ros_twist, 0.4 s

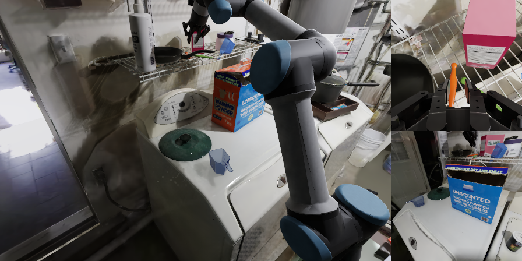R 848 -91 389, 55 -12 -82, -39 -91 -12, 25. Camera 19 537 564, 65 -51 -57, -61 -79 1

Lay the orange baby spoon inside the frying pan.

twist: {linear: {x: 0.055, y: -0.003, z: -0.044}, angular: {x: 0.03, y: 0.10, z: -0.05}}
gripper: {position: 0.025}
